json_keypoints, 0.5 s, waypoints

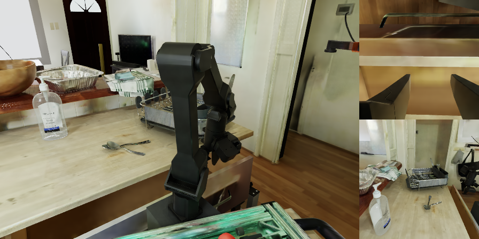R 114 -182 28, 14 -3 -99, 1 100 -2, 39. Camera -337 258 451, 75 -54 -39, -58 -81 0
{"arm": {"points": [97.2, -179.1, 147.2, 114.0, -211.4, 29.2, 114.4, -152.7, 27.8]}}

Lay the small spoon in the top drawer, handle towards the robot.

{"arm": {"points": [204.0, -141.8, 207.2, 185.8, -170.9, 88.8, 184.5, -114.6, 88.6]}}
